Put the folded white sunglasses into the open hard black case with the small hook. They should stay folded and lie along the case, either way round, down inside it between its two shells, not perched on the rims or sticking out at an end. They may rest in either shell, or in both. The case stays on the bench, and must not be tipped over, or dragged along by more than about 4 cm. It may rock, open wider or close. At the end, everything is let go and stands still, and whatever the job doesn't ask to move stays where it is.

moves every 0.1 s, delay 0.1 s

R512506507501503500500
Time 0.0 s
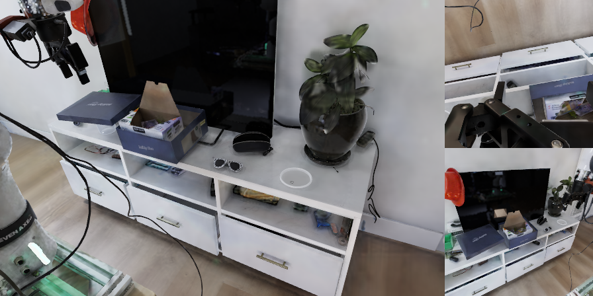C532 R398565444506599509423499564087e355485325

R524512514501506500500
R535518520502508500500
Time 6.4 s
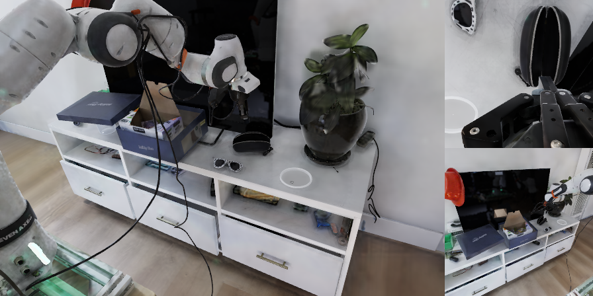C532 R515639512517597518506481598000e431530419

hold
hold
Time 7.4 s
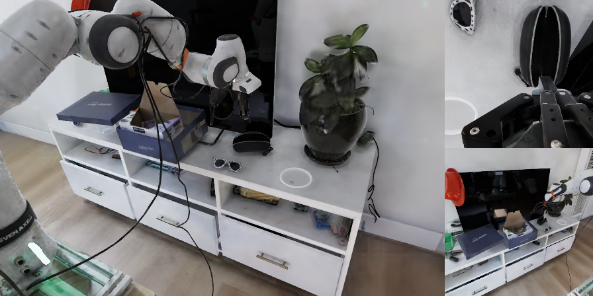C532 R516640513517597519506480598000e431532419

R502545513509501493500
R501545513509501494500
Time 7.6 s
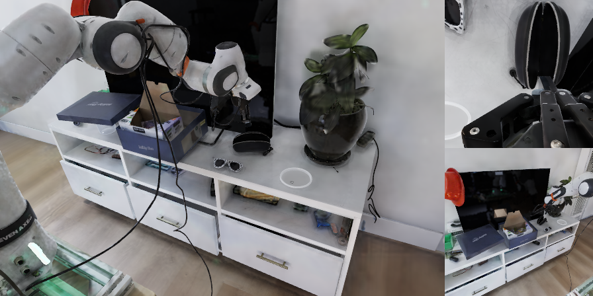C532 R517646514520595523505476597000e432536420

R502540514508501495500
R502526513506501496500
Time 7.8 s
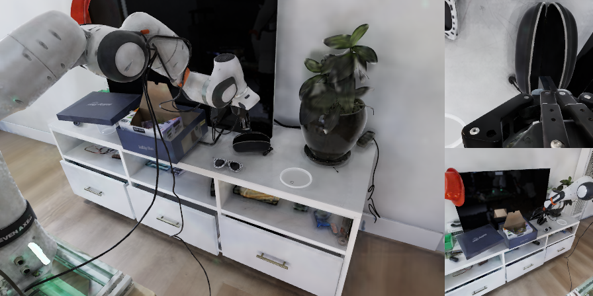C532 R517653515522594526505472596000e432540421

R505519515505501497500
R506514516504501497500
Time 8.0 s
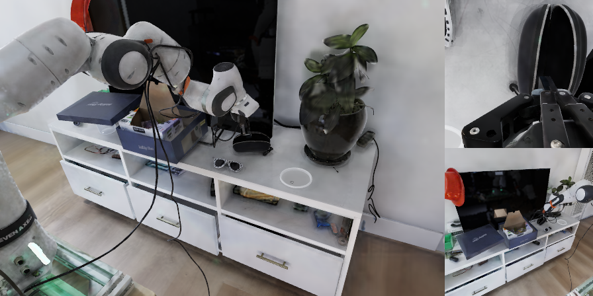C532 R517658516523593528504471596000e433545421

R506513516503501498500
R505514514502501498500
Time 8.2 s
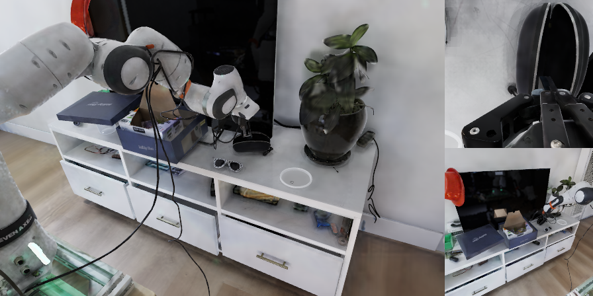C532 R518660517524593528504470595000e433548422

R503512512
R502510510
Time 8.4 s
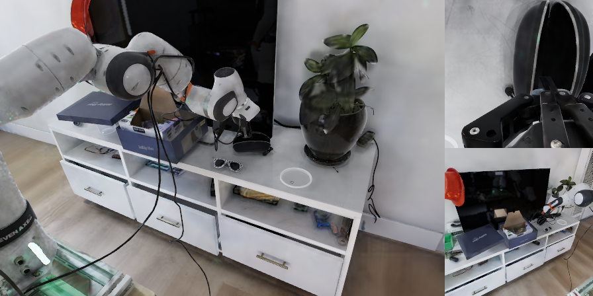C532 R519662518524592529504469595000e433551422

R502509509
R503508508
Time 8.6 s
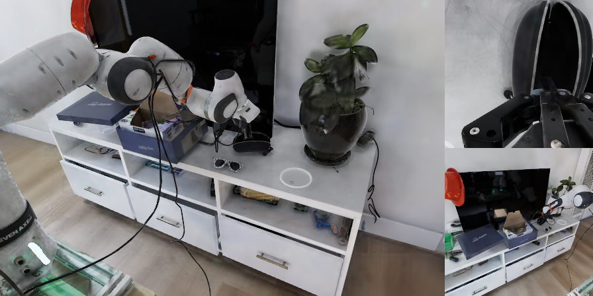C532 R519664519525592529504469595000e433554422

R502508508
R502507507
